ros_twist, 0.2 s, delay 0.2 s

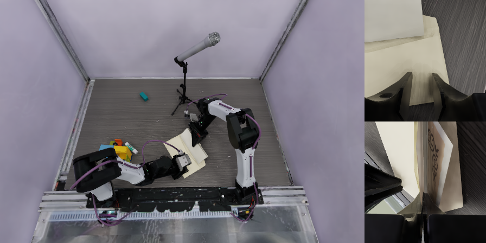R 261 -93 36, -37 55 -75, 37 -65 -66, 1. L 139 -48 25, 33 -83 -45, -93 -36 0, 30. Camera -145 -3 951, 51 -3 -86, -2 -100 2

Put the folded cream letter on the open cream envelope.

right_twist: {linear: {x: 0.002, y: -0.030, z: 0.030}, angular: {x: 0.00, y: 0.03, z: 0.03}}
right_gripper: {position: 0.015}
left_twist: {linear: {x: 0.000, y: 0.000, z: 0.000}, angular: {x: -0.02, y: -0.01, z: 0.00}}
left_gripper: {position: 0.030}
